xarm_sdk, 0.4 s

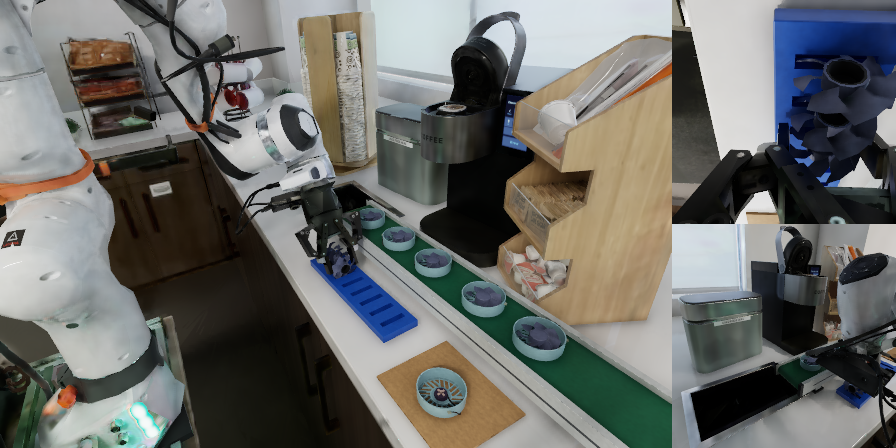R 411 17 31, -2 -48 -88, 100 -4 0, 50. Camera 95 -566 488, 41 77 -48, 85 -52 -10
arm.set_servo_cartesian([411.0, 17.1, 30.8, -179.7, 28.4, 88.0])
arm.set_gripper_position(509)

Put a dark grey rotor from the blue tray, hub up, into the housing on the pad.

arm.set_servo_cartesian([409.6, 15.2, 74.8, -179.6, 27.8, 88.1])
arm.set_gripper_position(99)
